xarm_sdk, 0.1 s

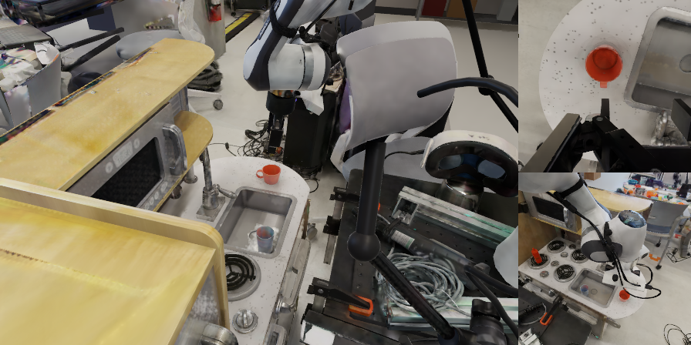R 573 -284 157, 13 -1 -99, -27 96 -5, 62. Camera 315 546 698, 27 -76 -59, -94 -34 0
arm.set_servo_cartesian([572.8, -284.1, 157.3, -177.1, 7.2, -164.1])
arm.set_gripper_position(606)

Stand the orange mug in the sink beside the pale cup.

arm.set_servo_cartesian([568.6, -299.6, 135.3, -179.9, 3.8, -166.4])
arm.set_gripper_position(779)
